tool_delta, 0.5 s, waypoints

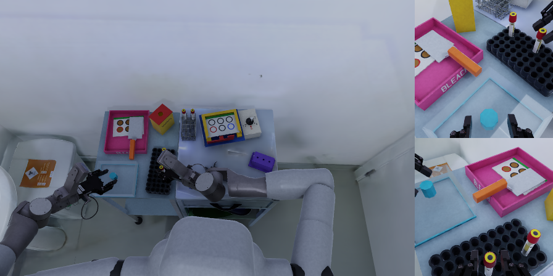R -169 1050 339, -71 57 42, 51 0 86, 29. L -364 1054 304, 58 57 58, 70 1 -72, 47. Camera 1134, 0 92 40, 100 0 0

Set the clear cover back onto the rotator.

R499501499500499500503 L496501519500499499453
